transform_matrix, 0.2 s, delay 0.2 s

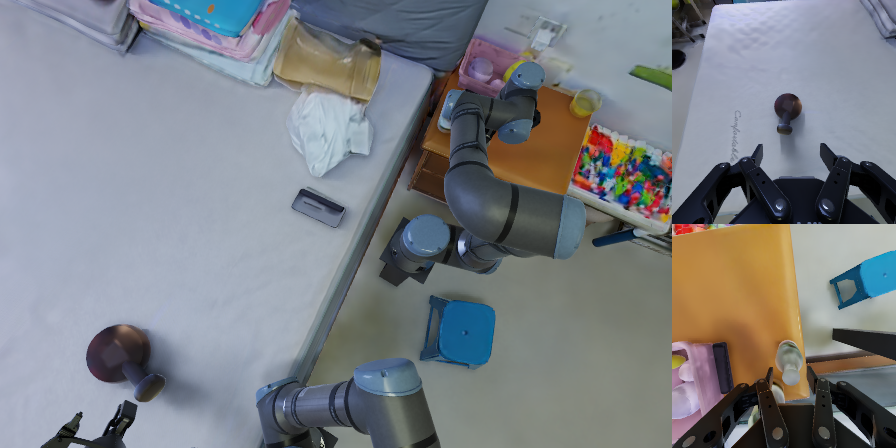R -13 -763 122, 0 -1 -100, 0 100 -1, 56. L 371 408 413, 46 0 -89, 1 -100 0, 88. Camera 71 23 1341, 14 -22 -97, -86 -52 0
right matrix: -1.000 0.002 0.003 -0.013 0.002 1.000 -0.008 -0.763 -0.003 -0.008 -1.000 0.122; gripper: 0.056
left matrix: 0.887 0.012 0.461 0.371 0.012 -1.000 0.003 0.408 0.461 0.003 -0.887 0.413; gripper: 0.088

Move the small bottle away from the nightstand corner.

right matrix: -1.000 0.002 0.002 -0.013 0.002 1.000 -0.005 -0.763 -0.002 -0.005 -1.000 0.118
